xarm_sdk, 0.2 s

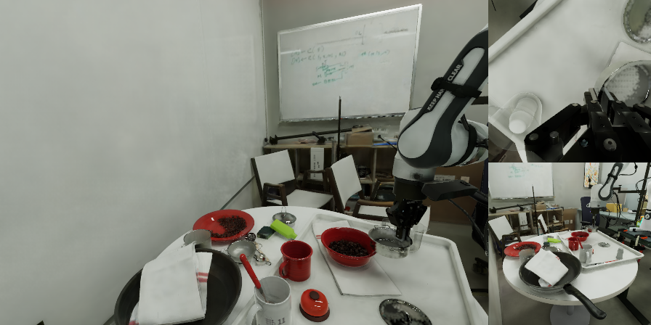R 422 -206 121, 4 8 -100, 61 79 9, 8. Camera 456 480 497, 56 -79 -24, -83 -56 -7
arm.set_servo_cartesian([421.9, -206.2, 120.8, 174.7, -0.8, 142.3])
arm.set_gripper_position(81)

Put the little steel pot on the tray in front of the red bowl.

arm.set_servo_cartesian([374.4, -207.4, 111.2, 173.9, -0.2, 141.4])
arm.set_gripper_position(0)
